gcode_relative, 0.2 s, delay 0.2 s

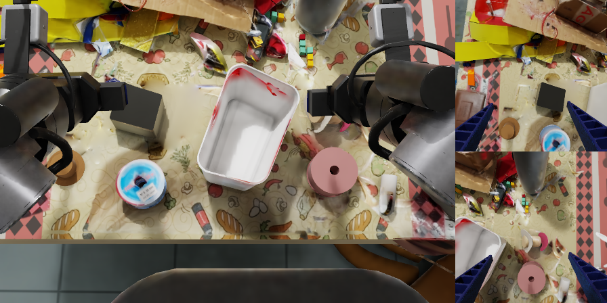R 387 -200 185, 49 6 -87, 7 -100 -3, 103. L 398 175 183, 58 -7 -81, 0 -100 8, 103. Camera 148 1 858, 23 -4 -97, -1 -100 4

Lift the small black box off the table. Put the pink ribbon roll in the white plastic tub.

T1 G91 G1 X-8.0 Y2.1 Z3.4 A-0.5 B4.0 C-0.8 S103.4
T2 G91 G1 X-5.0 Y-6.6 Z4.8 A0.0 B3.1 C1.6 S103.4
